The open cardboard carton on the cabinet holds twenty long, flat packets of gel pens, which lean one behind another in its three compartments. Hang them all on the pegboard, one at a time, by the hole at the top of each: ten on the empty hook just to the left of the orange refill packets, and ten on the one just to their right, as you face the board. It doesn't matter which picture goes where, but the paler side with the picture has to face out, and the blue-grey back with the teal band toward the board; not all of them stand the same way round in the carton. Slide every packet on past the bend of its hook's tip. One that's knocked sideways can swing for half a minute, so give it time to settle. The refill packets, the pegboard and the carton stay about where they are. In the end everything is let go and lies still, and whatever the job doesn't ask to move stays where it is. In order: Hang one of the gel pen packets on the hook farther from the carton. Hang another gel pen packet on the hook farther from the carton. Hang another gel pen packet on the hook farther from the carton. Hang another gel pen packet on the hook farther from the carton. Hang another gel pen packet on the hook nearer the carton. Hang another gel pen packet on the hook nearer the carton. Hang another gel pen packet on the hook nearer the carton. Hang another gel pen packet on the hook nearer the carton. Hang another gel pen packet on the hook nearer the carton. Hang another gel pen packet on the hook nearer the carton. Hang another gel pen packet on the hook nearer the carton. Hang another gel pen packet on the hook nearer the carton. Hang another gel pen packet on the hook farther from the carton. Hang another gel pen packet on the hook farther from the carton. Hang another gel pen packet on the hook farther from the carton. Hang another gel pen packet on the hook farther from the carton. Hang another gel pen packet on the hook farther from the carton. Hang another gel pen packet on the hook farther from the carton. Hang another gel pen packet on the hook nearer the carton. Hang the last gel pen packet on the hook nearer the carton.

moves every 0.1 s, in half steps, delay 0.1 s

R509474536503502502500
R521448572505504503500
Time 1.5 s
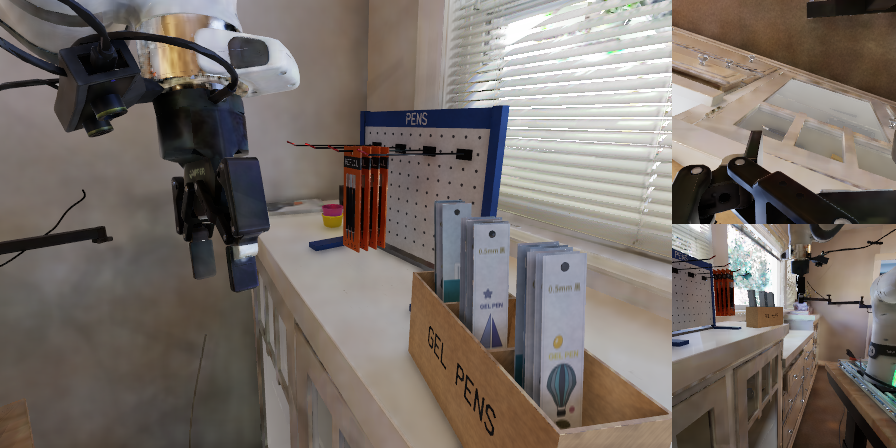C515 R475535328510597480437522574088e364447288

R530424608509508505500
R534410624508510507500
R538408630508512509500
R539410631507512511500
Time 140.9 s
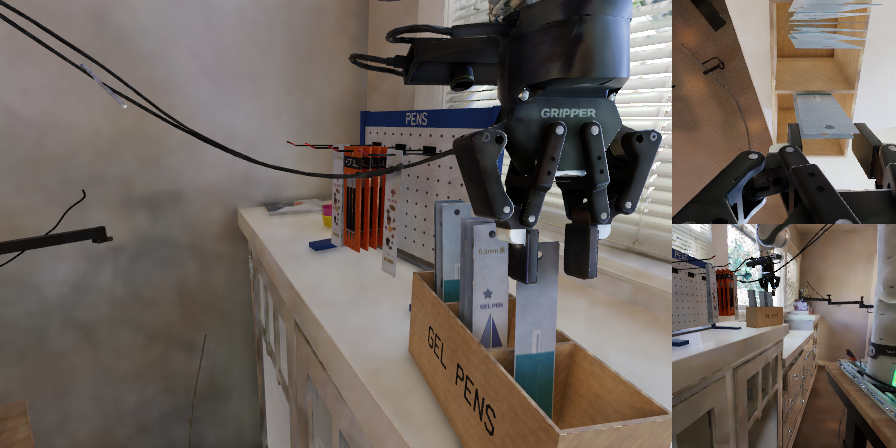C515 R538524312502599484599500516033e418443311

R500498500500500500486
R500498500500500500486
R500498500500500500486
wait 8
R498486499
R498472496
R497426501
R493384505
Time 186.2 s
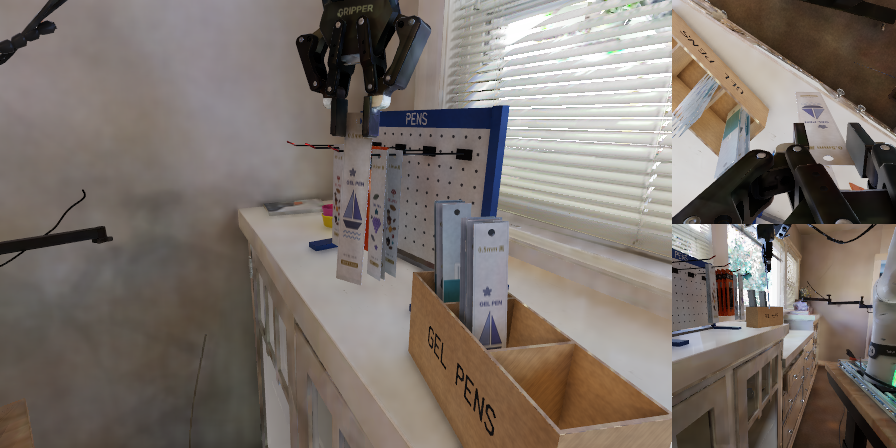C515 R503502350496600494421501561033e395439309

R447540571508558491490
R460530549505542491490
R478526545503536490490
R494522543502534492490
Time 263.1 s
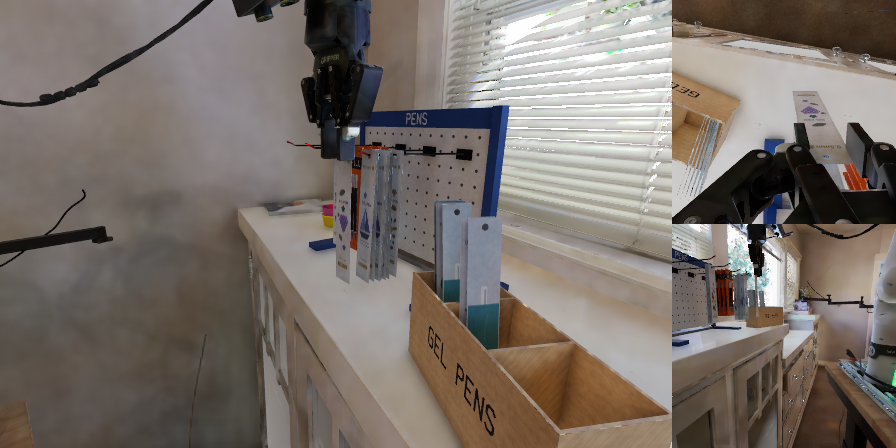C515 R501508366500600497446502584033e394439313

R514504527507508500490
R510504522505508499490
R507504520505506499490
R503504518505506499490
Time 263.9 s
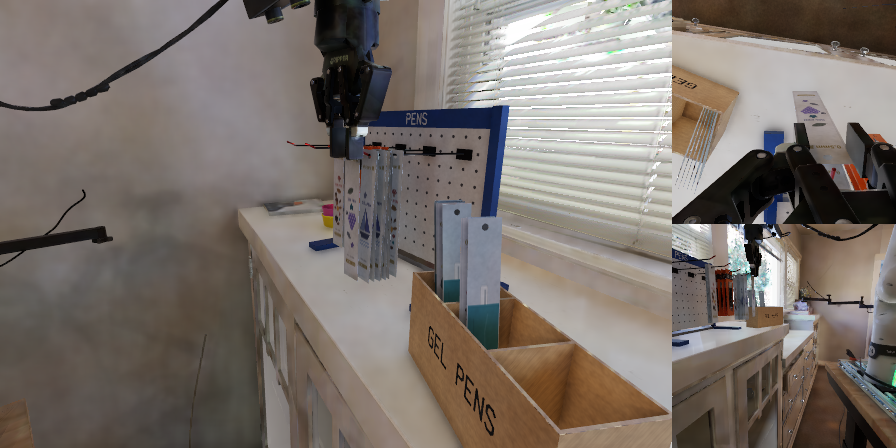C515 R503508368500600498447502585033e397439314

R497506510
R497504505
R496502502
hold
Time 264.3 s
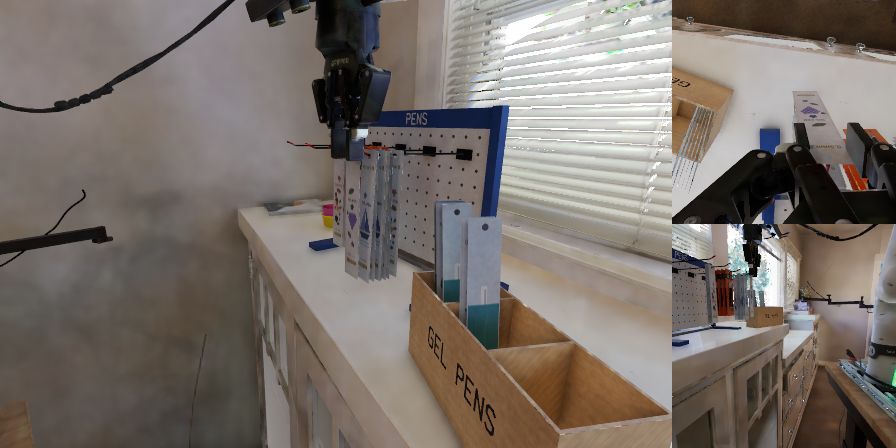C515 R503509369500600500448500586033e397439314

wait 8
R503498502
R509498505
R514498508
R516498509
R515500506
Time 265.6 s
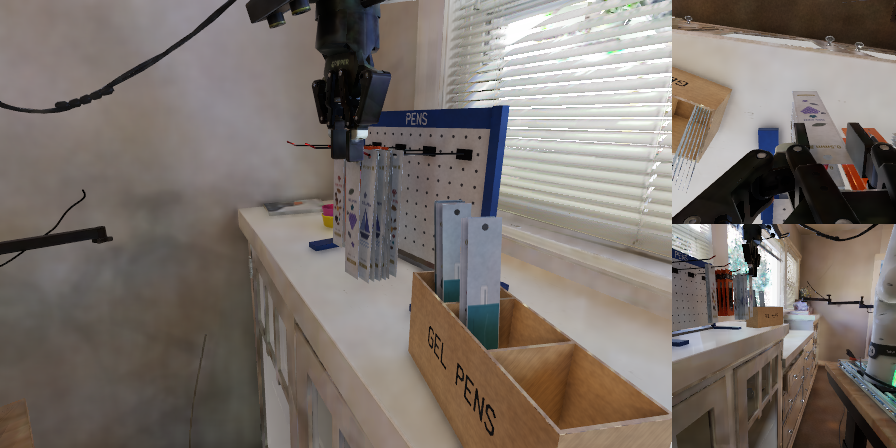C515 R503509370500600500448500586033e397439314

R515500506
R513500505
R513498505
R513498505
R513498505
R511498504
R508498502
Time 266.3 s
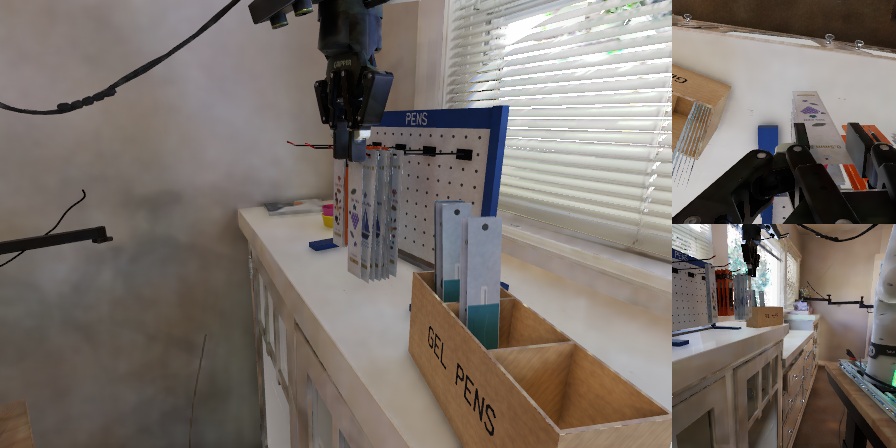C515 R505509371500600500448500586033e398439314

R504498500
hold
R498498496
R496496495
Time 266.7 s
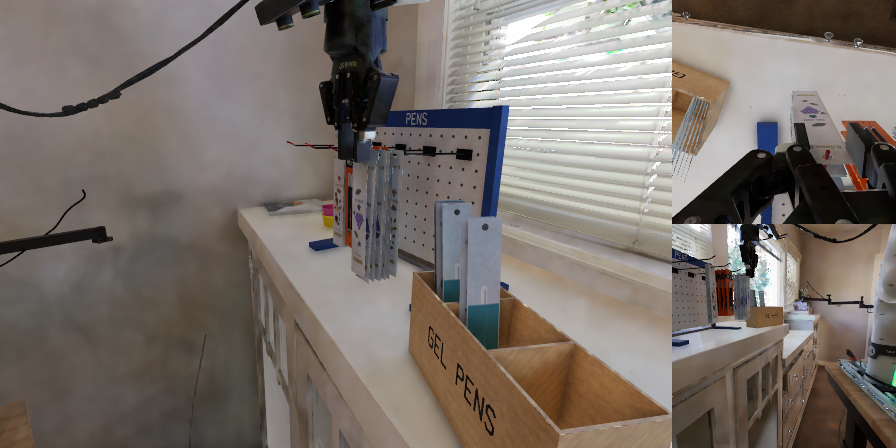C515 R506509371500600501448499586033e399440314

R496496495
R496496495
R498496496
R498498496
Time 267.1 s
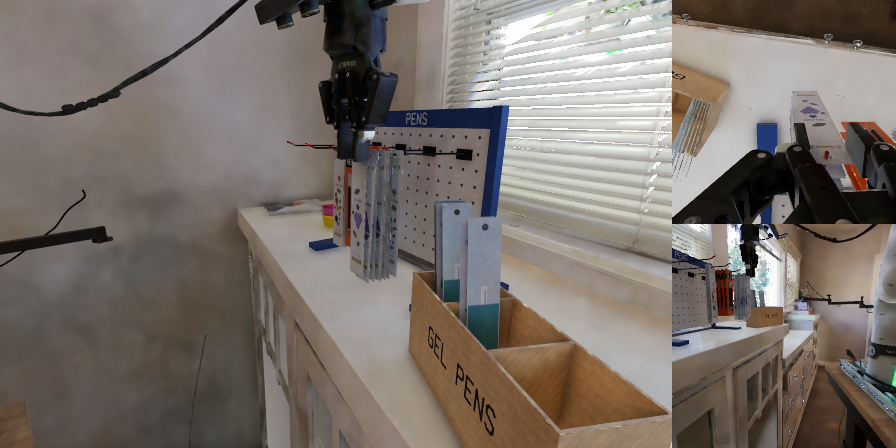C515 R505509371499600500448499586033e399440314

hold
hold
hold
hold
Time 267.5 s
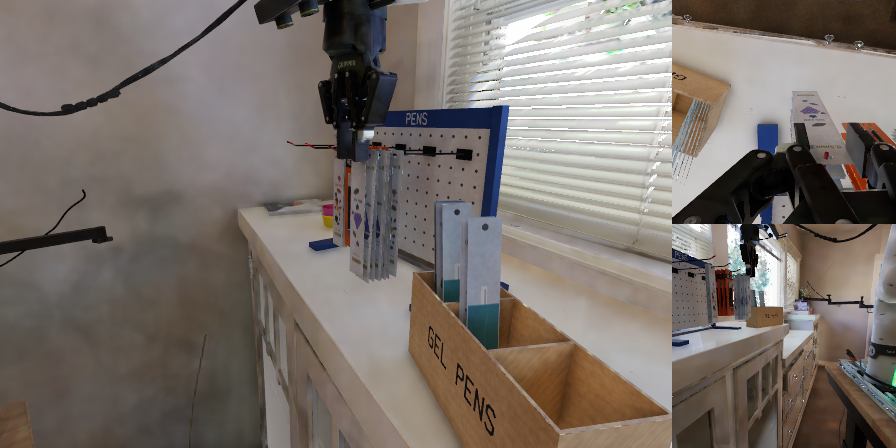C515 R505509371499600499448500586033e400440315

hold
R506502501
R511508504
R517510510
R524514514
R537516524
R549514531
R554512534
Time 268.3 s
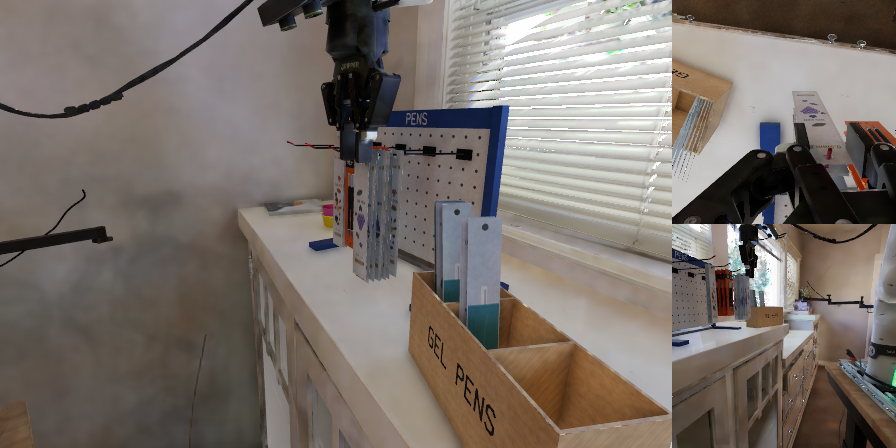C515 R507510372499600499448501586033e402440315

R547508530
R545506531
R538506527
R534506525
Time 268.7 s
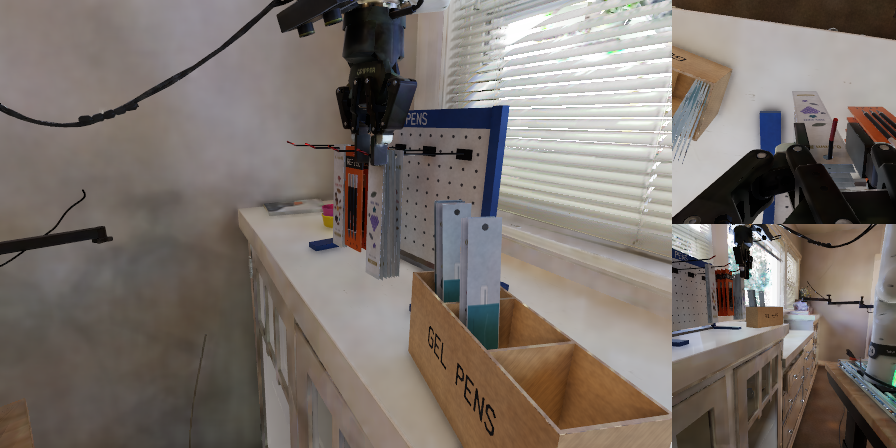C515 R512511374499600499448501586033e407441317

R531506523
R531506523
R529506522
R527506521
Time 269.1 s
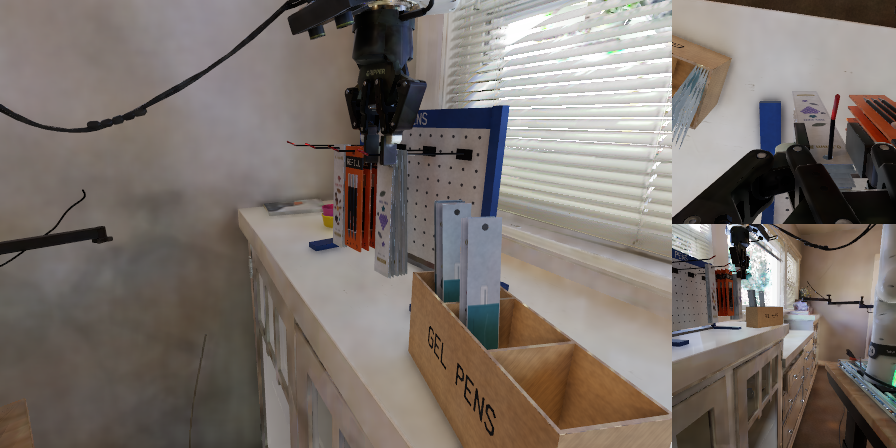C515 R515511376500600499448501586033e410442318

R522506518
R515506513
R512506511
R508506509
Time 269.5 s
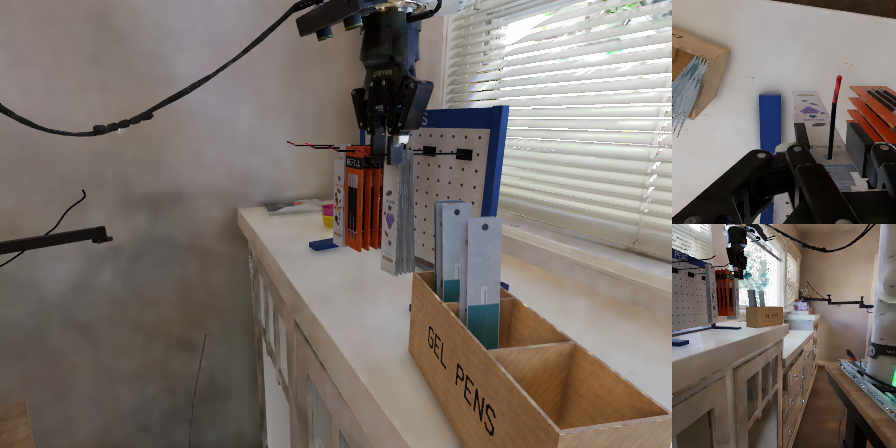C515 R517511377500600499449501586033e412442319

R507506508
R507506508
R506506506
R504506505
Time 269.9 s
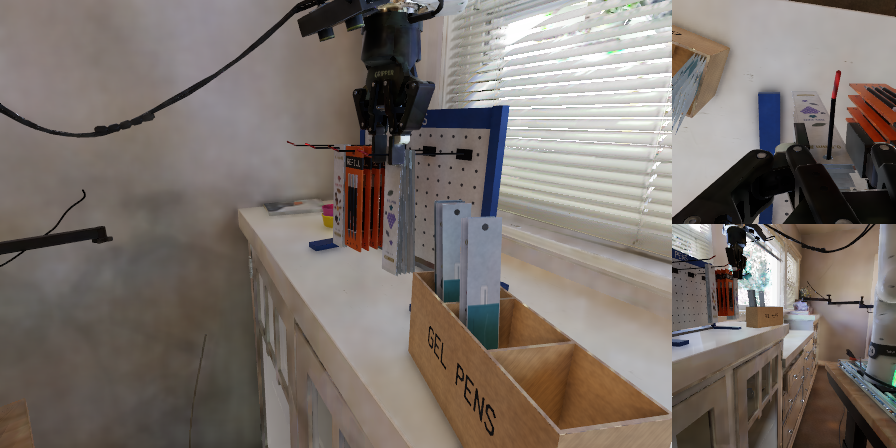C515 R518511378500600500448500586033e413442319

R502506501
hold
hold
hold
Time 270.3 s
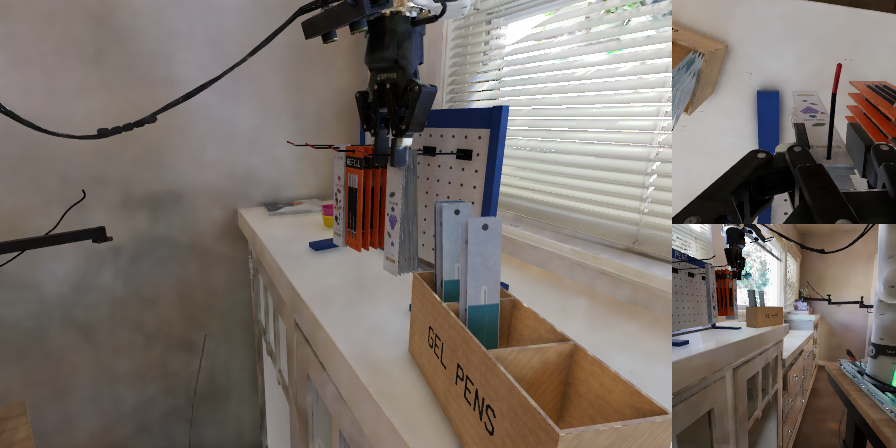C515 R518512378500600500448500586033e414443319

hold
hold
hold
R498498499500500500517
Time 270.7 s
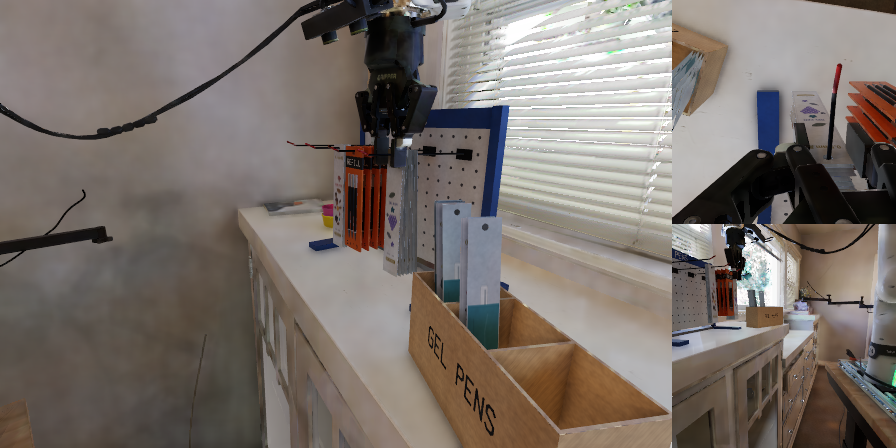C515 R518512378500600500448500586033e414443319

R498498499500500500517
R498498499500500500517
R498498499500500500509
hold
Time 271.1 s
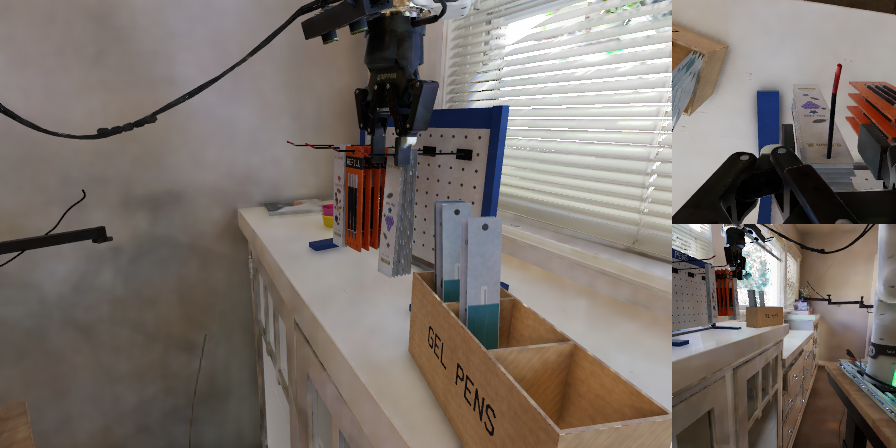C515 R518512378500600500448500586050e414443319

hold
hold
hold
hold
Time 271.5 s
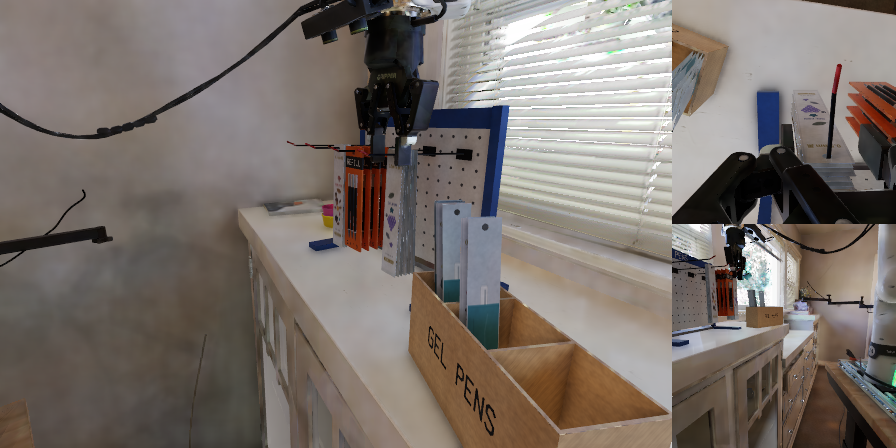C515 R518512378499600500448500586050e414443319

hold
hold
R498480499
R498460499
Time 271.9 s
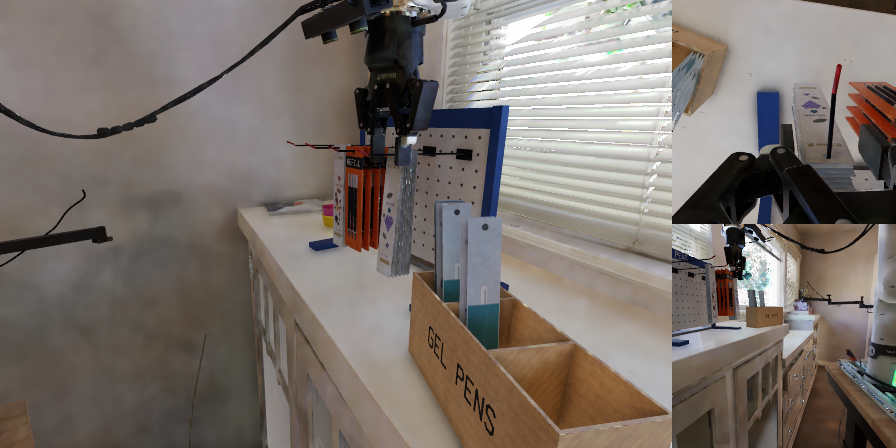C515 R518511378499600499448500586050e414443319

R500434500
R502416501
R510436490499518497521
R519464479500534496521
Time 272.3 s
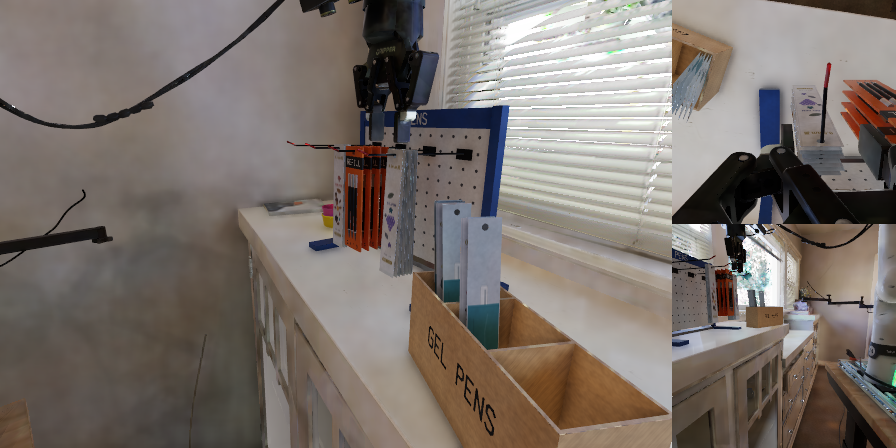C515 R517501378500600500450500587052e413443319

R525490468499546495519
R530504460498552496510
R532506456498554496500
R532506456499554495500
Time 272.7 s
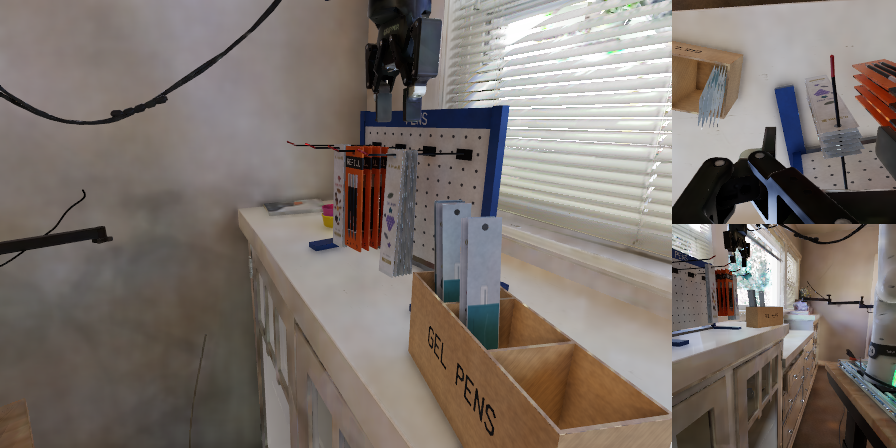C515 R520499373502600498473502596071e414443318

R532506456499556495500
R534506457499556495500
R536506458500556493500
R537506459500556493500
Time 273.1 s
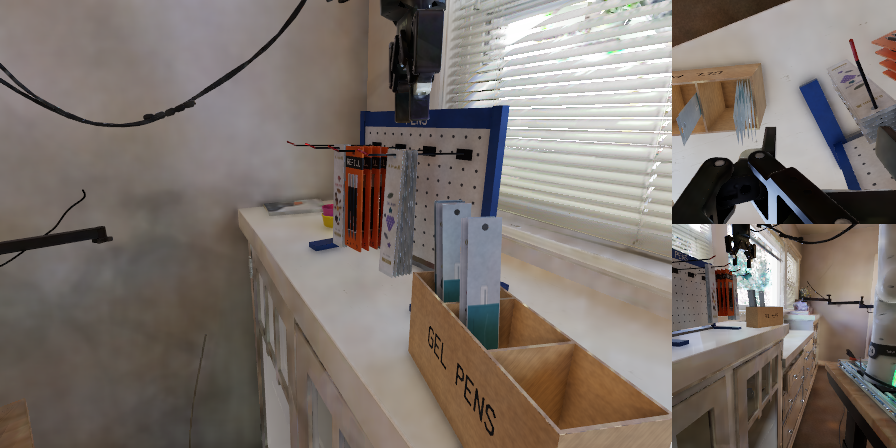C515 R523499366503600496501504600071e414443318

R537506459500556493500
R539506460500556493500
R540508459500556493500
R542510460500554493500
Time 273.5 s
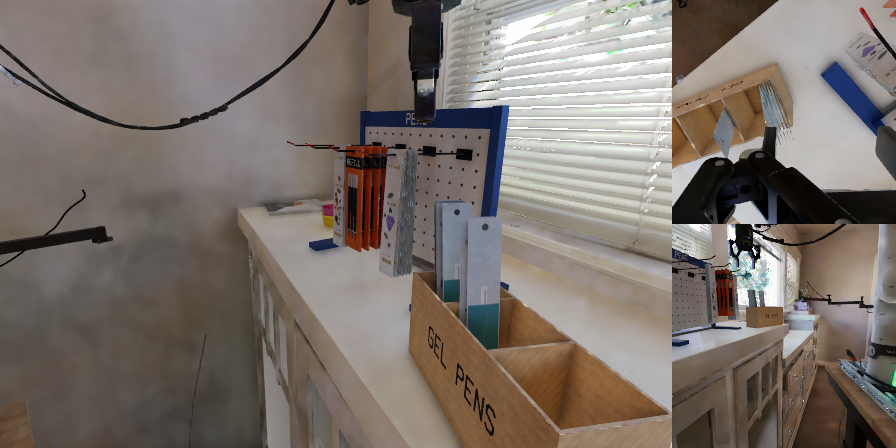C515 R526499360504600494530505595071e414443317

R542512460498554492500
R541514461498556492500
R539518460500556493500
R539518460500556493500
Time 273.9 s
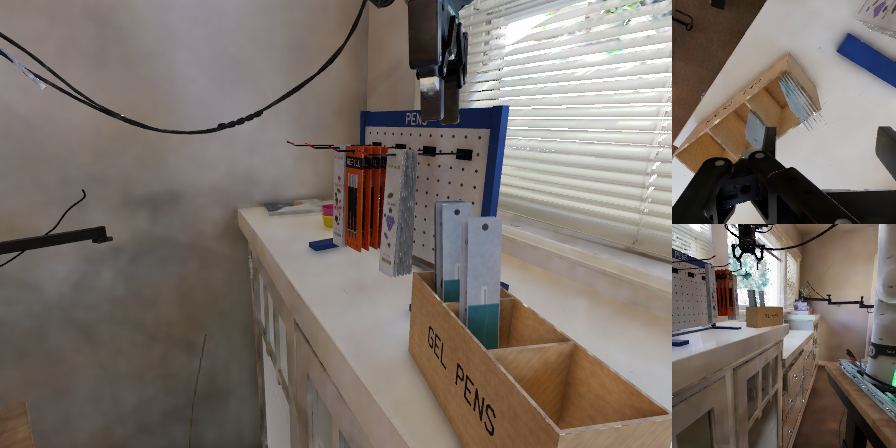C515 R529499353504599490556506583071e415443316

R538522458500554493500
R537524457500554493500
R533528455500554493500
R530532453501556491500
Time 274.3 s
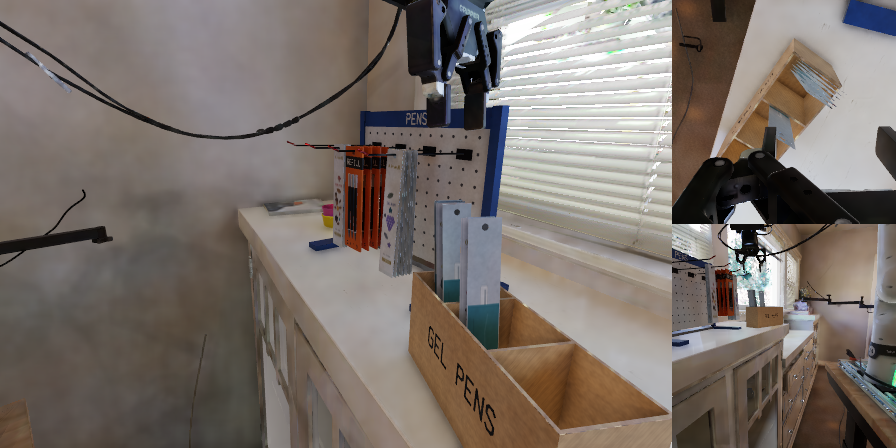C515 R532501347503599488577505564071e416443316

R523540449499556490500
R517548447498556492500
R509556445498554492500
R504558442500554493500
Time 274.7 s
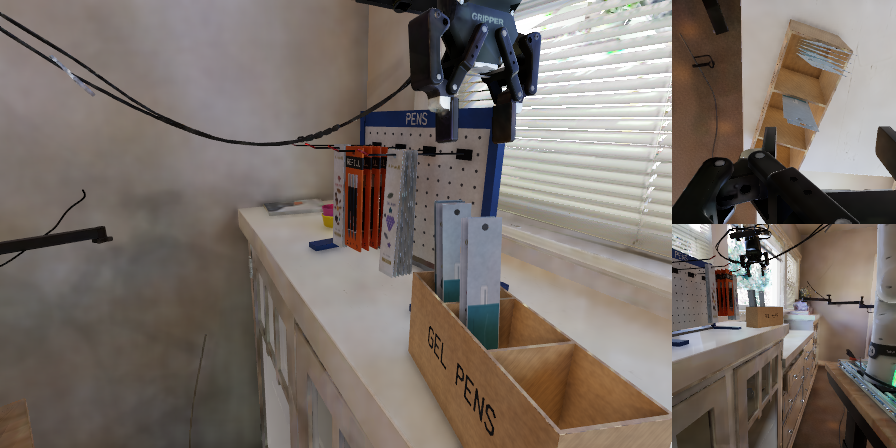C515 R533505339502599486592504539071e417443315

R501566450500544493500
R501566459500532493500
R497562468501522494500
R497550477501516494500
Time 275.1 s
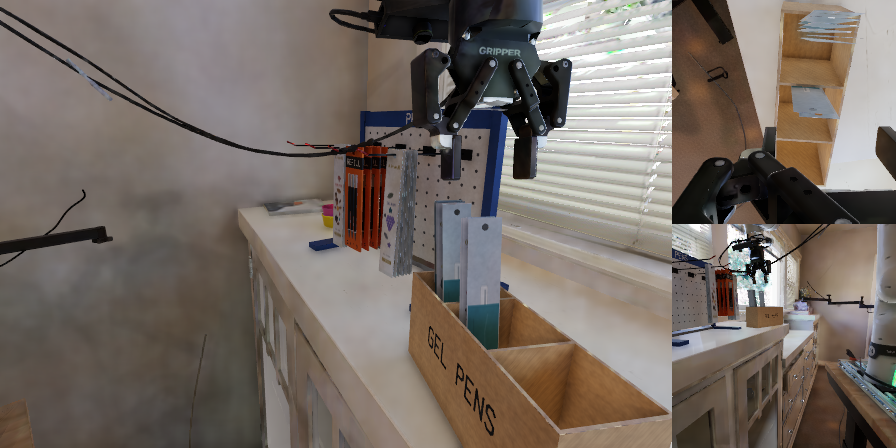C515 R534514333501599484598503520071e417443314

R497542482501508494500
R498536487501504494500
R497532489
R499530490
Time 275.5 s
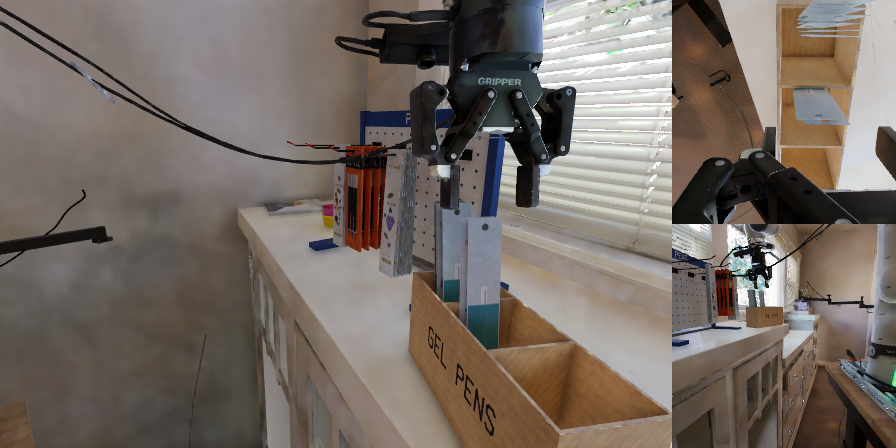C515 R534518332501599484599502516071e417443314

R499530490
R500528488
R500530488
R500524488
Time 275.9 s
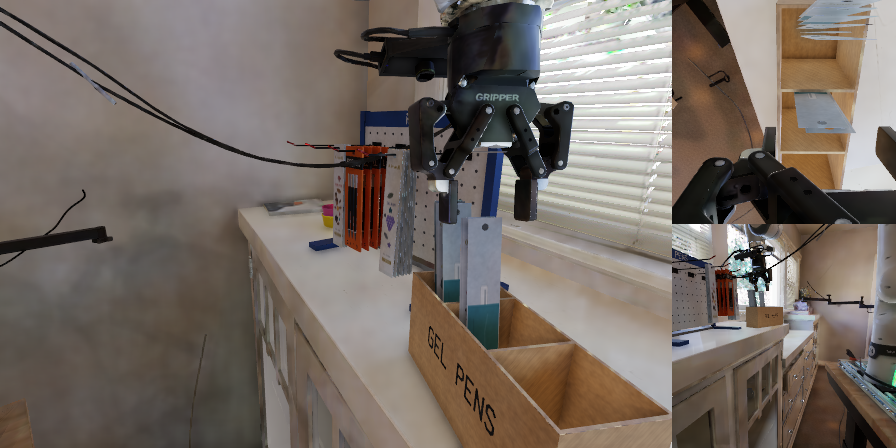C515 R534521331501599484599502516071e417443314

R501518491
R500514493
R500510493
R500510493
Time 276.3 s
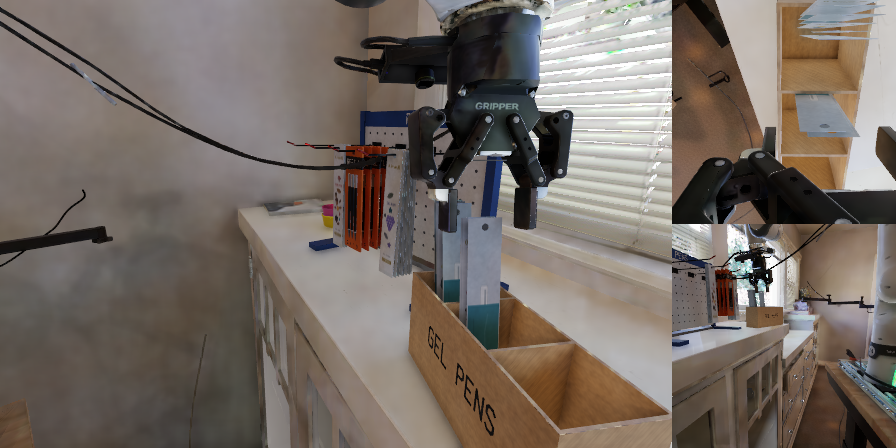C515 R534522331501599484599502516071e417443314

R500510493
R500508493
R499506495
hold
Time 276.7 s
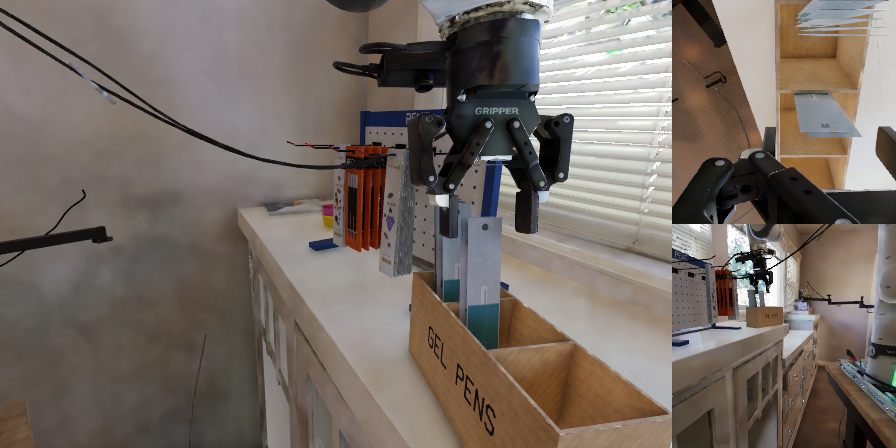C515 R534524330502599485599500516071e416443313

hold
hold
hold
hold
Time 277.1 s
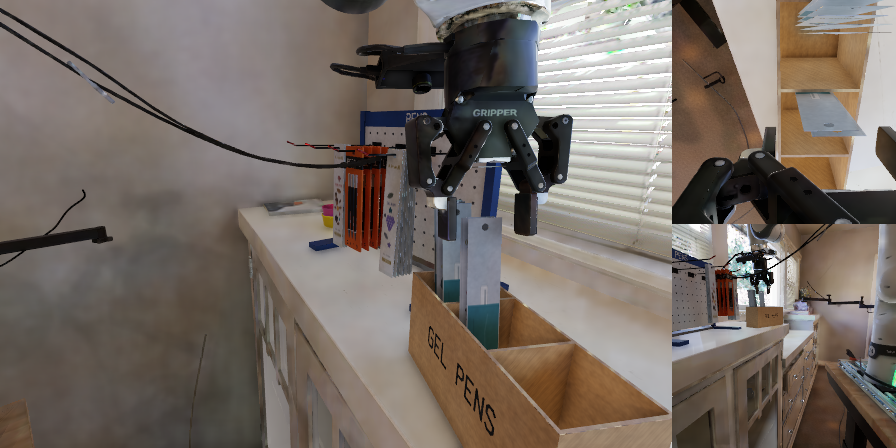C515 R534524330503599485599500516071e415443313

hold
R501500503
R501500503499500502460
R501500503499500502460
R501500503499500502460
R502500501499500502460
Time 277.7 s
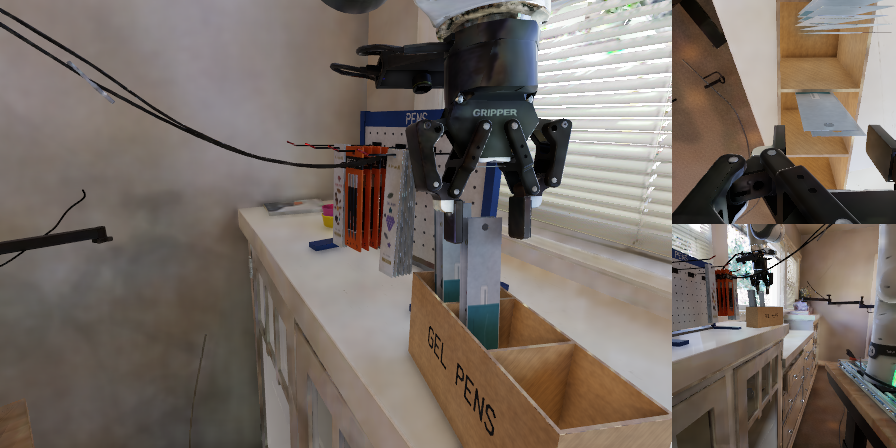C515 R534524330503599485599500516050e415443313

R502500501499500502469
R502500501499500502478
R501500503501500503486
R501500503501500503487
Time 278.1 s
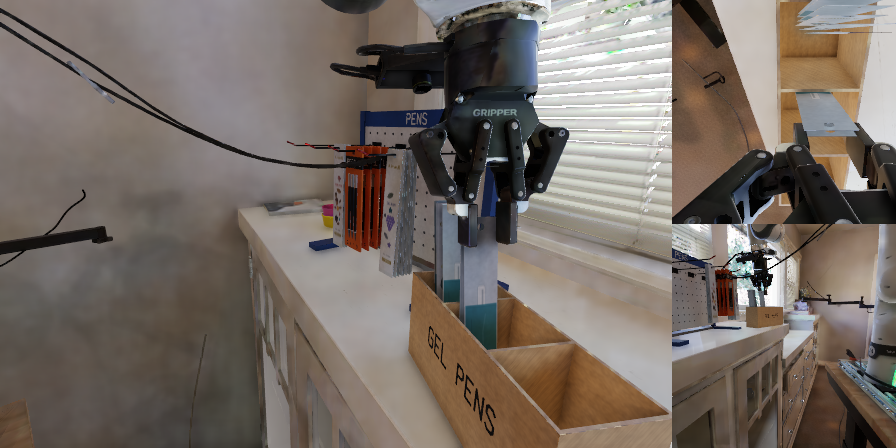C515 R534524330503599485599500516033e415443313

R501500503501500503486
hold
hold
hold
hold
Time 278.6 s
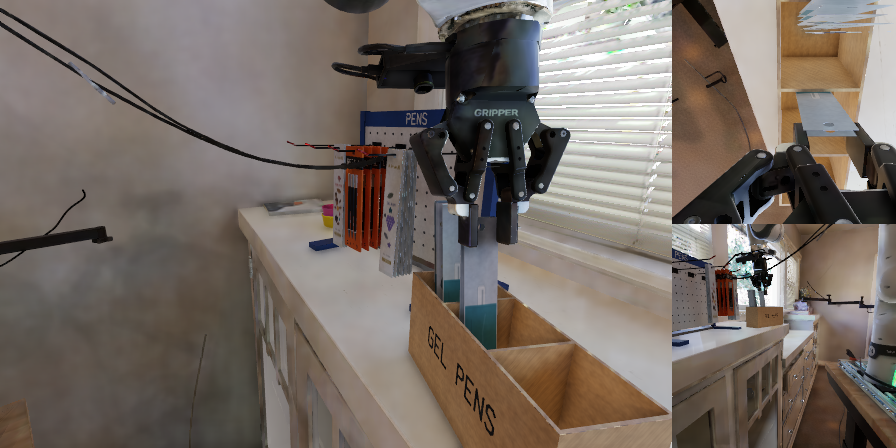C515 R534524330502599484599501515033e416443313

hold
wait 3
R500486500
R499472497
R499426502
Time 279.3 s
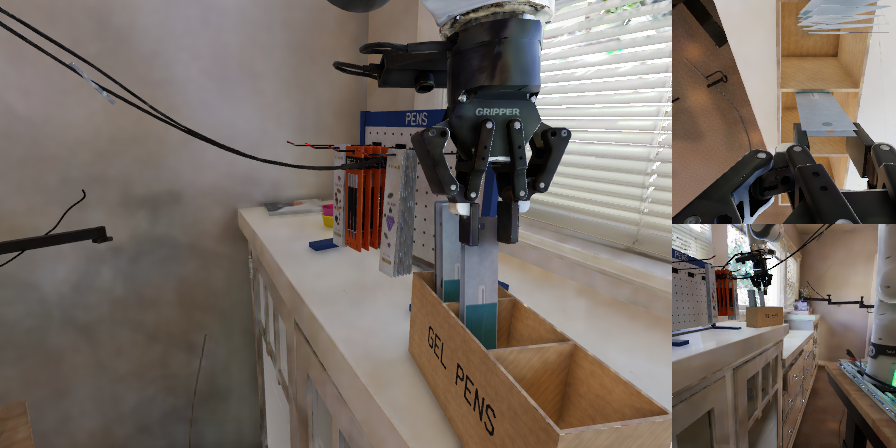C515 R534523330502599484599501516033e416443313

R499386506
R498400508
R498434508
R497472505
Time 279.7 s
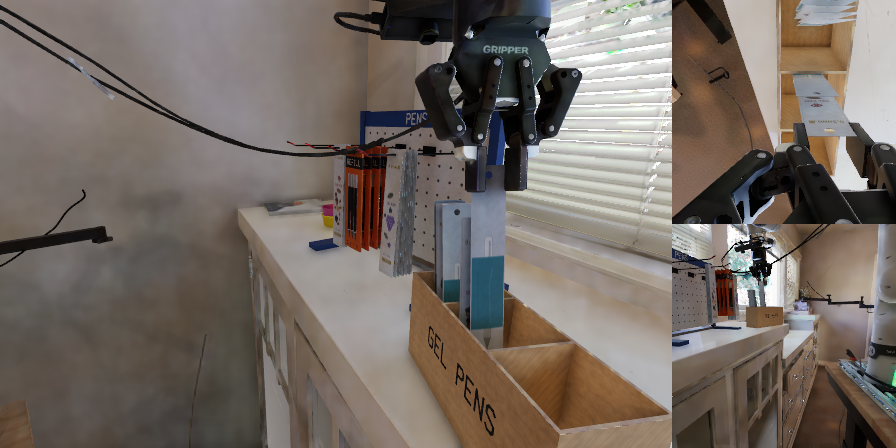C515 R534509330502599484599500516033e416443313

R496496502
R496502502
R496502502
hold
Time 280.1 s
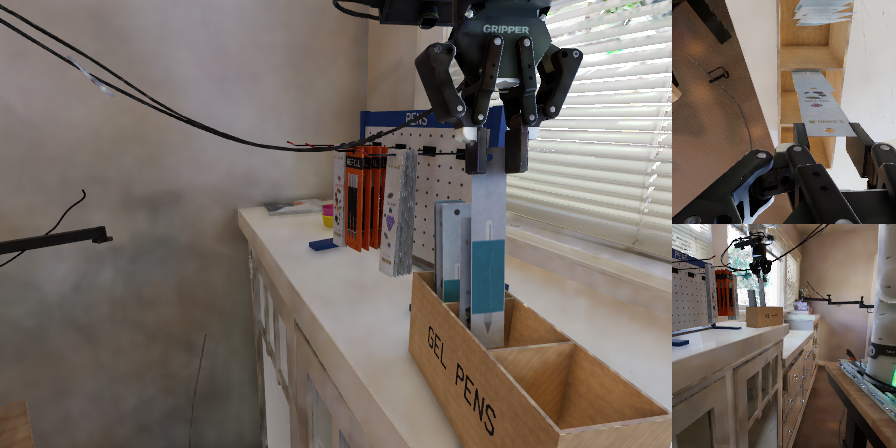C515 R534508330502599484599501516033e416443313

hold
hold
hold
hold
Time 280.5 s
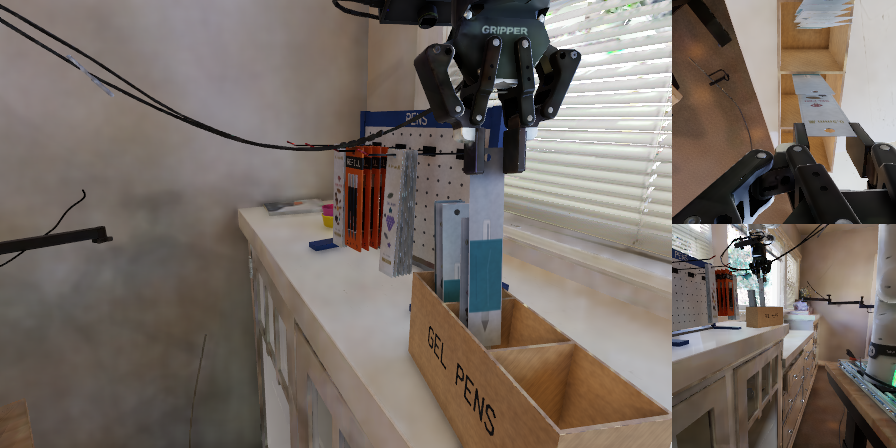C515 R534508331501599485599501516033e416443313

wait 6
R498454503
R498408508
R472398505500488500490
R447404504500478500490
R439434502499476502490
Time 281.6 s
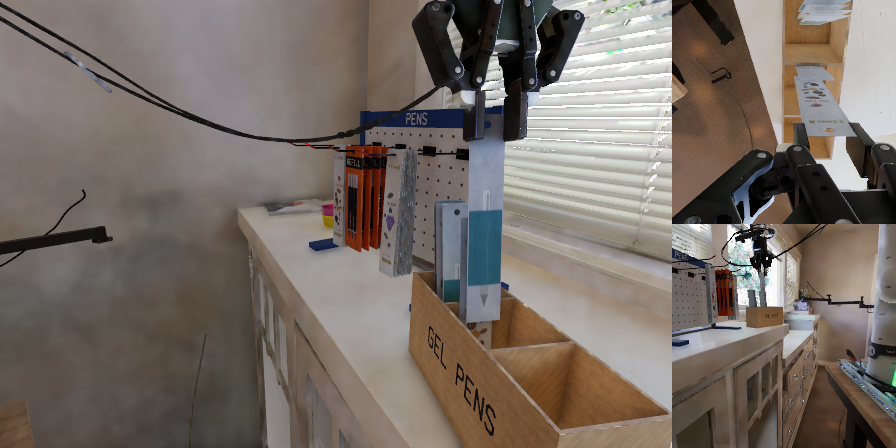C515 R531497330502599485598501520033e414442313

R424460504498468503490
R411480506497462505490
R423494506498468503490
R426502524500462504490
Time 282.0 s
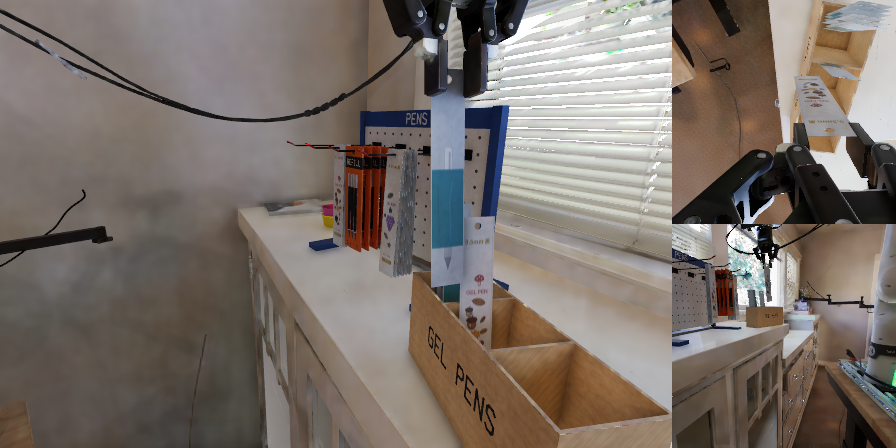C515 R521492330502599485593503536033e405440311

R432508541501458503490
R439516562501450503490
R444520572502448501490
R452522579502446501490
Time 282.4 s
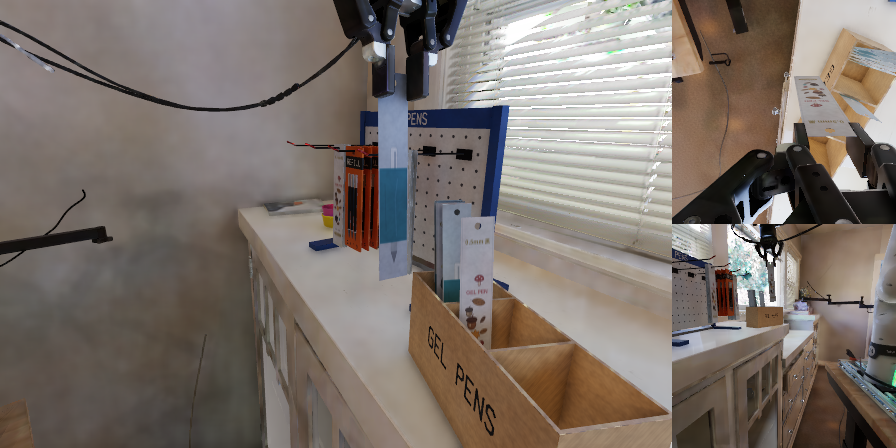C515 R512493337501599487583507556033e398439310

R457522579503446499490
R459522578503446499490
R459522578504446498490
R459520578504446498490
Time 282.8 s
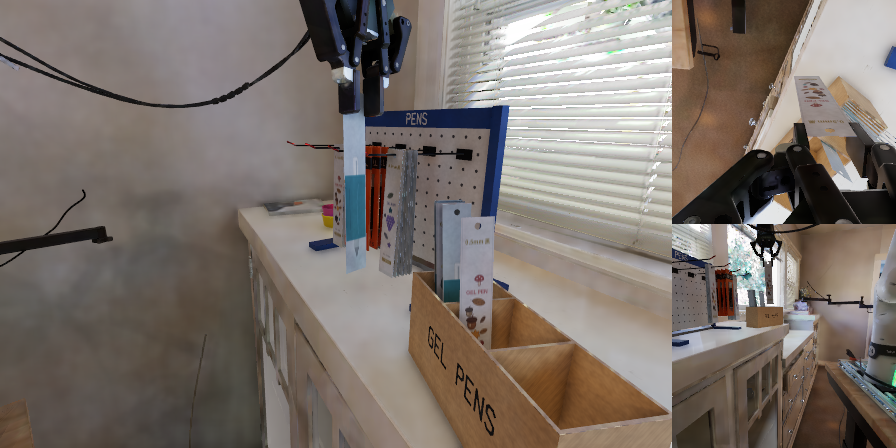C515 R505496349502599489564507577033e394439310

R458520577504444498490
R458518577504444500490
R458520580504446500490
R459520578504446500490
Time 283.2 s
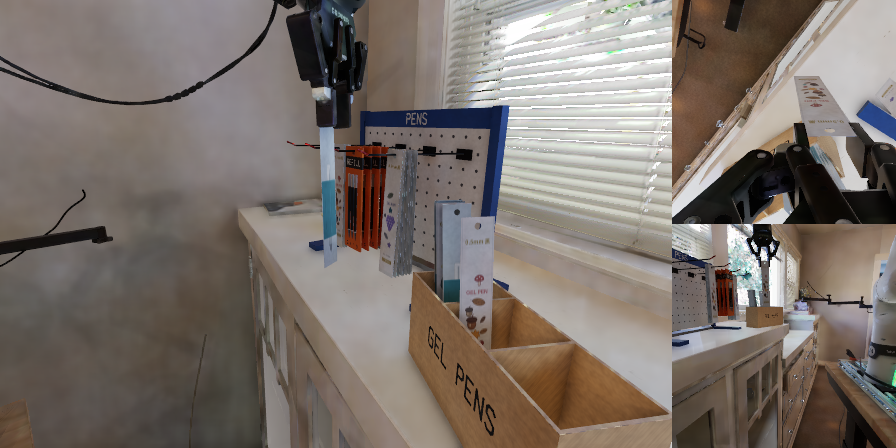C515 R498499361502600492540507592033e391439309

R461520579504446498490
R461520579504446498490
R460518581504446498490
R460518581505446499490
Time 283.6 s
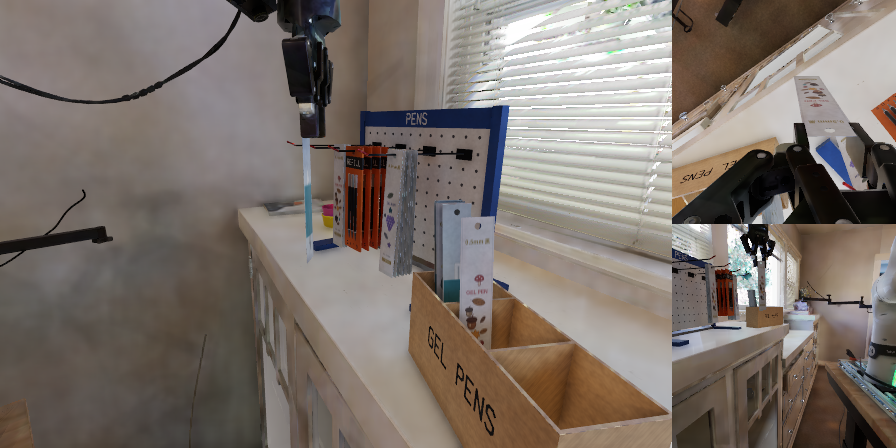C515 R491503372502600494513505599033e390439309

R460518581504446500490
R461518579504446500490
R463520583504444500490
R469520586504444500490
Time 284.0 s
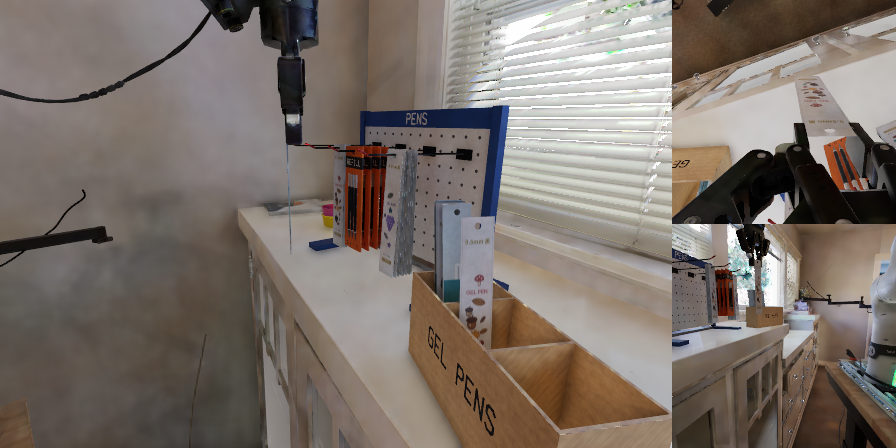C515 R484505383501600497485503599033e390439310

R476522590504446500490
R489518567503462499490
R506514566503468499490
R518510564503470499490
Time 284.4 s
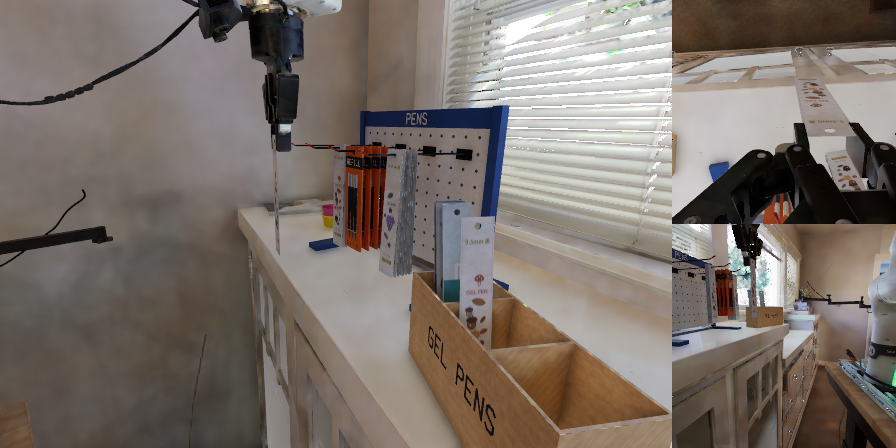C515 R479508392500600498463502593033e392439311

R524506567503472499490
R524502558503478499490
R529500549502486497490
R533496542502492497490
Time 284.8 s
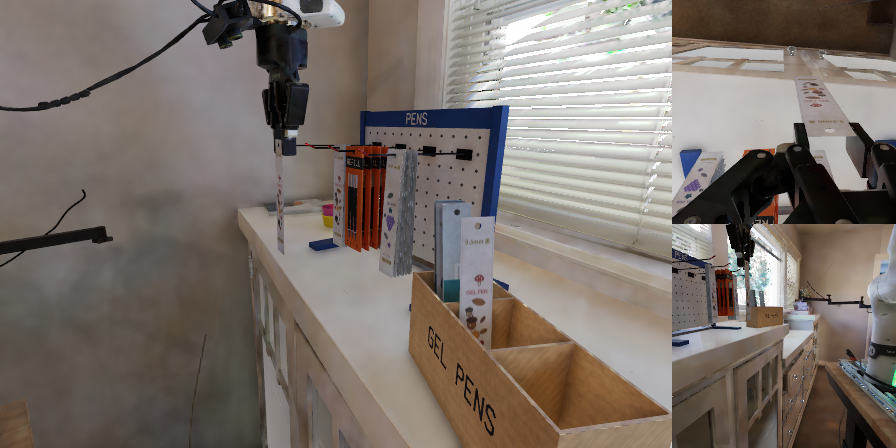C515 R480510398499600499452500588033e396439314

R536494537502494497490
R535494534502494497490
R535496532
R534496529
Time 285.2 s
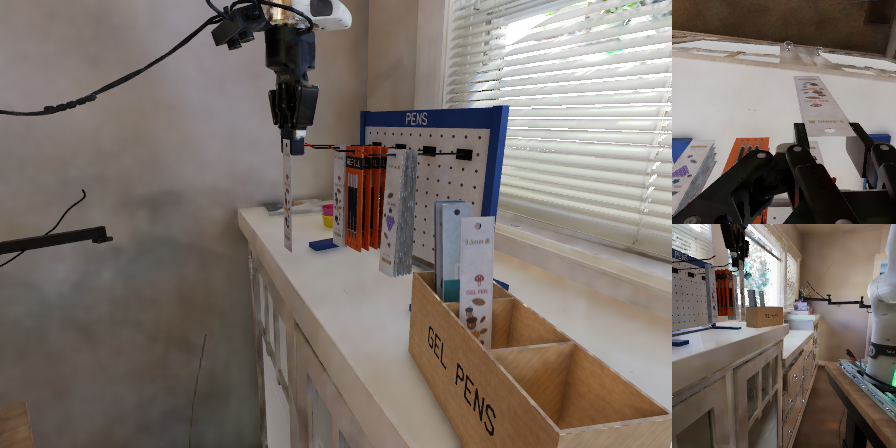C515 R483510401499600500450500587033e398440316

R535496527
R533494526
R529494522
R525496517
